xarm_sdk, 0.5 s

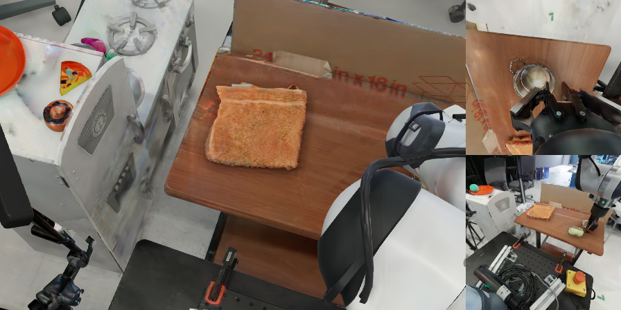R 569 -178 30, -2 2 -100, -99 -16 2, 38. Camera 61 30 1044, 41 15 -90, 35 -94 0
arm.set_servo_cartesian([569.3, -177.6, 29.7, 179.0, 1.5, -81.1])
arm.set_gripper_position(362)

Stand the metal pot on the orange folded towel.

arm.set_servo_cartesian([575.6, -179.9, 23.3, 179.7, 0.1, -80.8])
arm.set_gripper_position(0)
